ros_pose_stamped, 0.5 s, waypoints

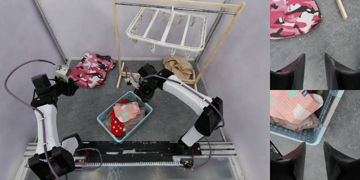R 241 -73 185, 18 37 -91, 92 -39 3, 31. L 289 321 246, 85 -34 -41, -38 -93 -3, 32. Camera -193 1 891, 57 -2 -82, -1 -100 2
right_pose: {position: {x: 0.2412, y: -0.0728, z: 0.1855}, orientation: {x: -0.814, y: -0.542, z: -0.184, w: 0.105}}
right_gripper: {position: 0.0311}
left_pose: {position: {x: 0.2891, y: 0.3209, z: 0.2457}, orientation: {x: 0.822, y: -0.169, z: 0.536, w: 0.094}}
left_gripper: {position: 0.0323}

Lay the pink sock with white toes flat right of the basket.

right_pose: {position: {x: 0.2209, y: -0.0091, z: 0.1756}, orientation: {x: -0.725, y: -0.669, z: -0.128, w: 0.105}}
right_gripper: {position: 0.0308}
left_pose: {position: {x: 0.2784, y: 0.3121, z: 0.2365}, orientation: {x: 0.825, y: -0.186, z: 0.519, w: 0.123}}
left_gripper: {position: 0.0314}
